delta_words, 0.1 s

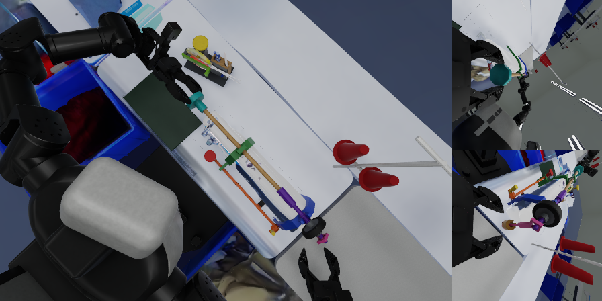R 300 951 -271, -1 69 72, 100 0 0, 66. L -98 866 223, 67 -2 -74, -48 -77 -42, 60. Camera 1104, 0 100 7, 100 0 0

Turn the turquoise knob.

R right 0 tipaway 0 open 1 L right 1 down 1 away 2 tipnear 8 tipleft 9 close 41
